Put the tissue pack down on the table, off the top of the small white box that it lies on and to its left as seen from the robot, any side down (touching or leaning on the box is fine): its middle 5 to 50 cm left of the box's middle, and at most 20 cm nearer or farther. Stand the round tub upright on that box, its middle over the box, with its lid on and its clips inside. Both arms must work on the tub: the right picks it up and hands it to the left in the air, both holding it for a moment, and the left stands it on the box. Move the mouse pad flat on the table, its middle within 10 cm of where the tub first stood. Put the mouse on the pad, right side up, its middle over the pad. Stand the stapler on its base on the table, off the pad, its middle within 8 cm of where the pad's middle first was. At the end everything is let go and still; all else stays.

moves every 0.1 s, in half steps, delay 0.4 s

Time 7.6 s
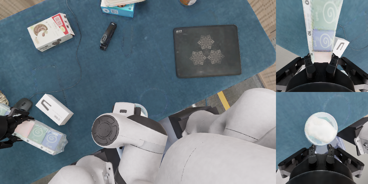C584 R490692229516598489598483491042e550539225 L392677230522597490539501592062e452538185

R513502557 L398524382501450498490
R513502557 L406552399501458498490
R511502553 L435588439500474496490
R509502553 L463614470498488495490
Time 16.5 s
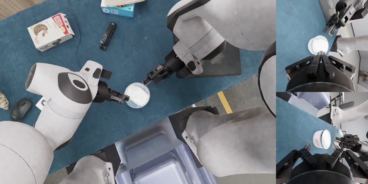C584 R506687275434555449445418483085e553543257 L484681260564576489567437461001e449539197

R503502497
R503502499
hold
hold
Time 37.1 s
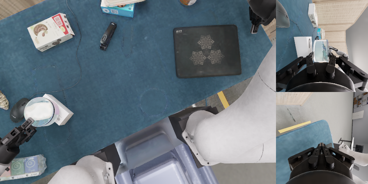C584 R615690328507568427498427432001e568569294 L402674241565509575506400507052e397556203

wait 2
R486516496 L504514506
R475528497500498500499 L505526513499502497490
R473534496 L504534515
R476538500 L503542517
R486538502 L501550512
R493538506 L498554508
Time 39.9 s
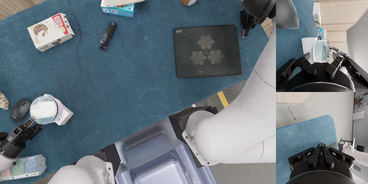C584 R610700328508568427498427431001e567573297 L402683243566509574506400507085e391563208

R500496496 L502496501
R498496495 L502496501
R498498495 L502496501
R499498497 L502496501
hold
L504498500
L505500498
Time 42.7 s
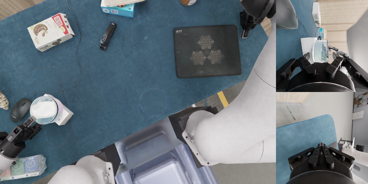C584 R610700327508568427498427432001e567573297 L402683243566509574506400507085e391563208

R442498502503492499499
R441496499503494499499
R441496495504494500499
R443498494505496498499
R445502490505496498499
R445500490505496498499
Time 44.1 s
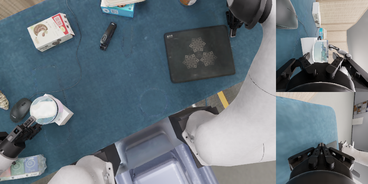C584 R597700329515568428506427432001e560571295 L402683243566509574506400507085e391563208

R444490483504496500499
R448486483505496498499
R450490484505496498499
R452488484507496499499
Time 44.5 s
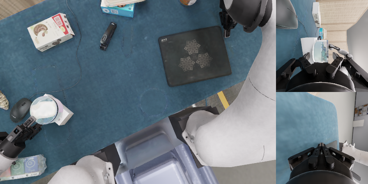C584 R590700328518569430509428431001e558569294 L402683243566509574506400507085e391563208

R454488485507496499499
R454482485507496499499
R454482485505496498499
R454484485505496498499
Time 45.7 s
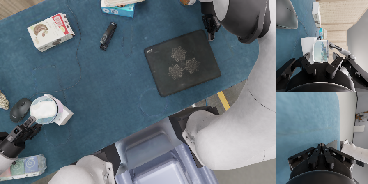C584 R574700325524570433517429432001e552564289 L402683243566509574506400507085e391563208

R456494482507494499499
R454494481507496499499
R455498479505496498499
R455496479505496498499
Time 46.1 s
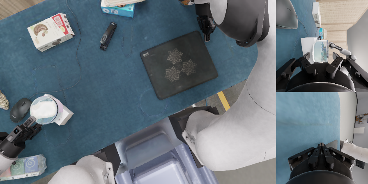C584 R569700324527570434519429432001e550564288 L402683243566509574506400507085e391563208

R455494479505496498499
R453494478505496498499
R452496476505496498499
R452498476505496498499
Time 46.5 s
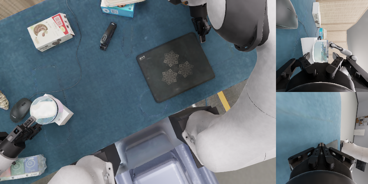C584 R564700323529571436522430432001e548563287 L402683243566509574506400507085e391563208

R454502476505494498499
R454506475505494498499
R453508474504496500499
R451506473504496500499
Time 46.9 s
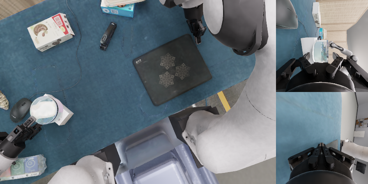C584 R560700322531571437524430433001e547562286 L402683243566509574506400507085e391563208

R450508470504496500499
R448502469504496500499
R448502469505496498499
R447506467505496498499
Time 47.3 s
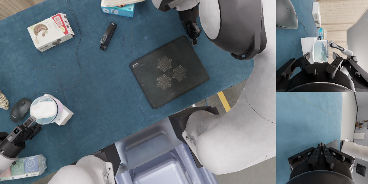C584 R555700320534571438527430434001e545561285 L402683243566509574506400507085e391563208

R449504468504496500499
R449498468504496500499e490486480
R446498464504494500499
R444502463504494500499
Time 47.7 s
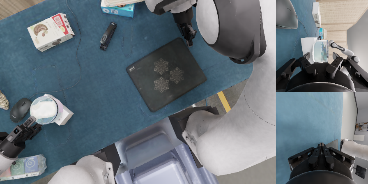C584 R550700319536571440529430434001e543561283 L402683243566509574506400507085e391563208

R459498470
R466502473
R472502476505500498499
R472500476505500498499
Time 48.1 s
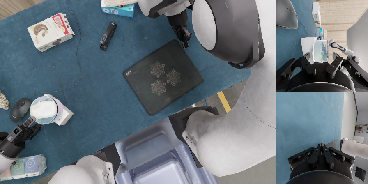C584 R545700317537572441531430435001e541560282 L402683243566509574506400507085e391563208

R473500477
R470498475503498499499
R470500475
R470496475503498499499
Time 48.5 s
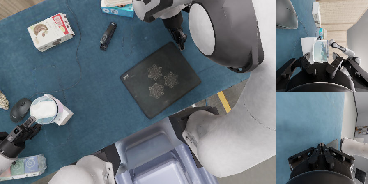C584 R542700315539572442533430436001e540560281 L402683243566509574506400507085e391563208

R473494477
R479494479
R484496482
R488490483
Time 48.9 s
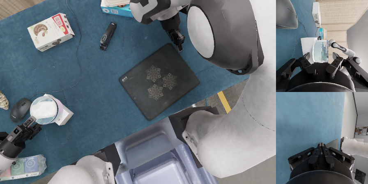C584 R540700314540572443534430437001e539560281 L402683243566509574506400507085e391563208

R490488484
R500500500500500500499
hold
hold
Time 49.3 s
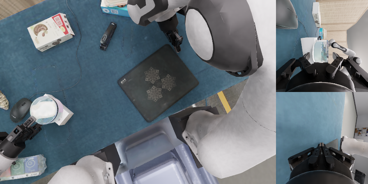C584 R538700313540571443535430437001e539559280 L402683243566509574506400507085e391563208

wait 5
R510488493
R519476487499496497499
R540476457498492495499
R560474428494486493499
R563478421495484491499
R556482431499484493499
R536488460503488497499
R524494482505490498499
R515494496505492498499
R513494501505494498499
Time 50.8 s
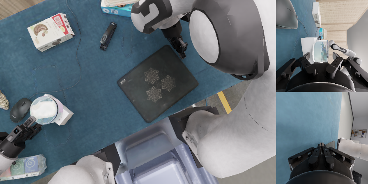C584 R544700304545567441535426442001e540558279 L402683243566509574506400507085e391563208

R511494501505494498499
R511494501505494498499
R511494501505494498499
R511494501505494498499
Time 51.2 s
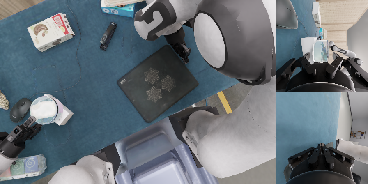C584 R546700300546567442536426443001e541556277 L402683243566509574506400507085e391563208

R511494501505494498499
R511494501505496498499
R508494502
R506494501
R506494501
R504494502
R501494503
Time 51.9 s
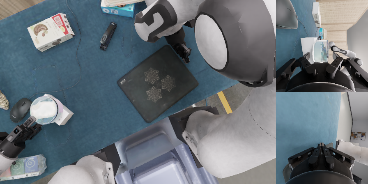C584 R547700300547568443537427443001e541556276 L402683243566509574506400507085e391563208

R501494503
R500494504
R500494504
R499498502
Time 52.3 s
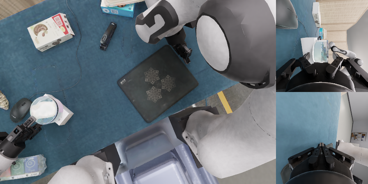C584 R548700300548568444537427443001e541555276 L402683243566509574506400507085e391563208

hold
hold
hold
hold
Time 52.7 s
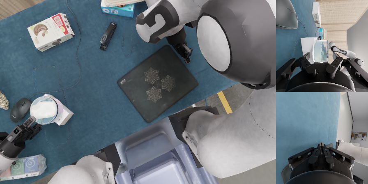C584 R548699300548568445536427442001e541555276 L402683243566509574506400507085e391563208

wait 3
R499526502
R499530502
R500532500
R502530501
R495528496
R492526490
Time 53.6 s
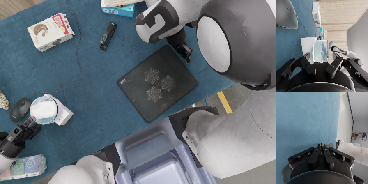C584 R548700300548569445537428442001e541555275 L402683243566509574506400507085e391563208

R487524481498504499499
R482522472498506499499
R476520462497508501499
R471516453496508500499
R465516446495510502499
R463514441497510503499
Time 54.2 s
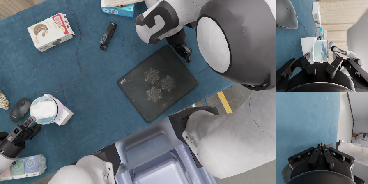C584 R548700300548569445536428441001e541555275 L402683243566509574506400507085e391563208

R462508439496512505499
R457508432496514505499
R458504434496514505499
R455500435496516505499
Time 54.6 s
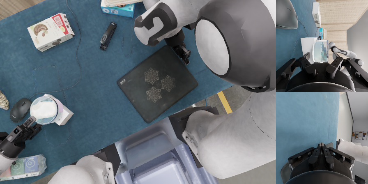C584 R547700299549568445535428440001e540555275 L402683243566509574506400507085e391563208

R451502429496516505499
R455506440497514505499
R457504449500512504499
R460504457500514504499
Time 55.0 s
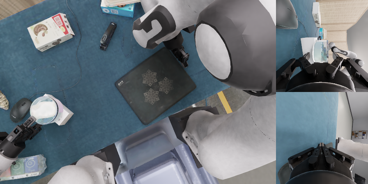C584 R544700295547568444533427440001e540554274 L402683243566509574506400507085e391563208

R460500457499514506499
R460502457497512505499
R459504459497512505499
R459504461500512504499
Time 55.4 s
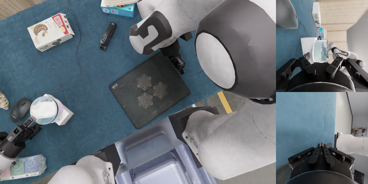C584 R540700288545567441530427439001e539553272 L402683243566509574506400507085e391563208

R459506461500512504499
R457502460500512504499
R449504452499516506499
R446508446499516506499
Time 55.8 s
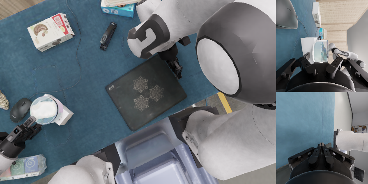C584 R538700283542567439528427438001e539552271 L402683243566509574506400507085e391563208

R448512450500514504499
R450506451500514504499
R444506445499516506499
R447504447497514505499
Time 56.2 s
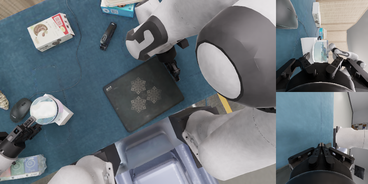C584 R535700280541567438526427437001e539552270 L402683243566509574506400507085e391563208

R447500447497514505499
R444502445499516506499
R455502459500510504499
R462504467500510504499
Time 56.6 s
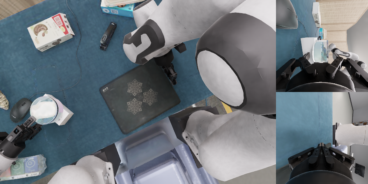C584 R532700277539568437524427436001e538551268 L402683243566509574506400507085e391563208

R466508473500510504499
R467510476498510504499
R469510477498510504499
R466510473498510504499
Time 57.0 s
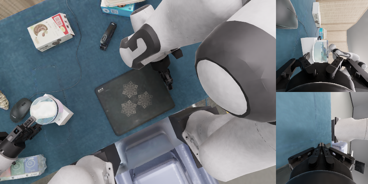C584 R528700272536568436522427436001e538551267 L402683243566509574506400507085e391563208

R461508469498510504499
R462508472497508505499
R467510476497508505499
R467510476497508505499
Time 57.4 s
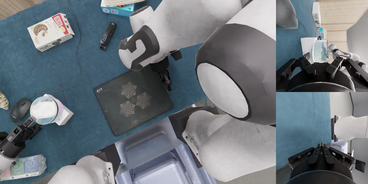C584 R527700271535568435521427435001e538551266 L402683243566509574506400507085e391563208

R471512478498506504499
R472512480498506504499
R500500500500500500499
hold
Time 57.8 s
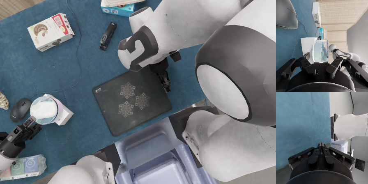C584 R526700269534568435520427435001e537551266 L402683243566509574506400507085e391563208

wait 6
R502472501505494504499 L485496484
R503446503509488509499 L471492467
R489416519518476517540 L462476458
R473392534524468524540 L457460454
R446402554526464530540 L454430470500502504500
R427420568526462530535 L454404485498506510500
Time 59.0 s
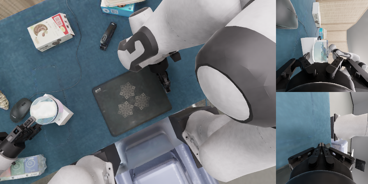C584 R526699270535568435520427434001e538550265 L402683243567509574506400507085e391563208

R416448578523464526522 L460418501496520531500
R409470583520464523509 L466440511493534549500
R403486592519466522500 L472470518489544566500
R398494596516466523500 L474492523488548574500
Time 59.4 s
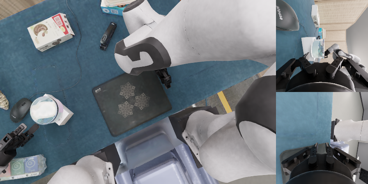C584 R521688276535579449537439430035e544543253 L396677237567509573507400507085e393560205

R395496599516466523500 L475504526487552576500
R394500601517466521500 L472510527490552575500
R391504602515468520500 L469514525492552575500
R389508601515468520500 L467514524492552574500
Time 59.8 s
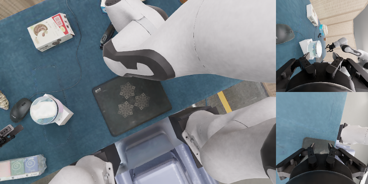C584 R510682287532589467555454430051e547541246 L390668237574528561530405506085e406550199

R389510601515466520500 L468516522494552574500
R389510601516466518500 L470516521494554574500
R389510601516466518500 L476516520494554574500
R388508600516468518500 L478516519495554573500
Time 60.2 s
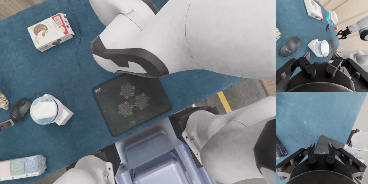C584 R496678301525595483570470436051e545542248 L385668241571559538564423500085e419543196

R387510602518466519500 L482516516495554573500
R389514603517466521500 L483518512493552572500
R409534583513472515500 L489522510493550572500
R430556565507480510500 L491524509494548570500
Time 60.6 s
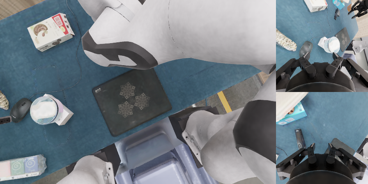C584 R482677315516599498582485445051e542544252 L378670245551584517586452482085e428540193

R457556542501488503500 L495540511496536551500
R471546529497494501500 L495554511498524532500
R481530522 L498568504500512515500
R485518522 L496582500499506506500
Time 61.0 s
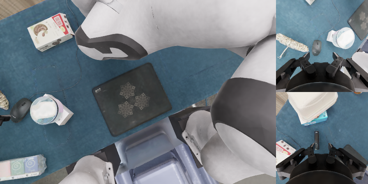C584 R469676327505599510590499457051e537547257 L372672248518598502589484458085e435539189

R486512520 L496570498
R489512519 L499556497
R491514515 L501538498
R494514513 L502522501
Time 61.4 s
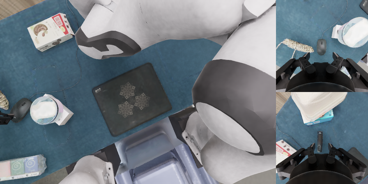C584 R466681329504599510591500459051e534549261 L371677250500600501585500447085e437539190

R497512507 L501516503
R501506503 L501514503
L501514503
R502494496 L502514501
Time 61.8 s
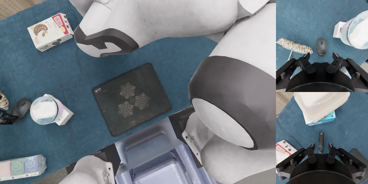C584 R464681331504599510592501461051e533550262 L371683250500600500585500447085e433539194

R503492495 L500512500
R503492495 L500506500
R503494495
R503494493
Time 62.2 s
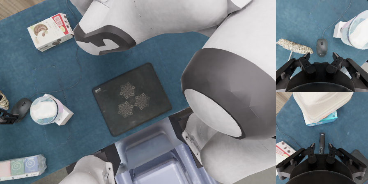C584 R464683332504599510592500461051e532552264 L371683250499600500584501446085e432540195

R503494493 L497496501
R503494495 L497496501
R503494495 L497496501
R503494495 L497496501
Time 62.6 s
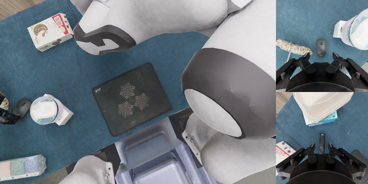C584 R464683332504599509592500461051e532552264 L371685250500600500584500446085e431540196

R503494497
R503496497
R503498497
R504500495
R504502495
R502502496
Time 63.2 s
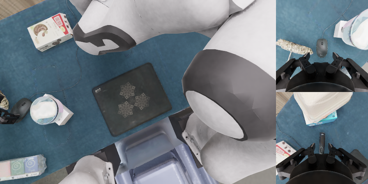C584 R464682332504599510592500461051e532551264 L370685250500600500584500446085e431540196

hold
hold
hold
hold
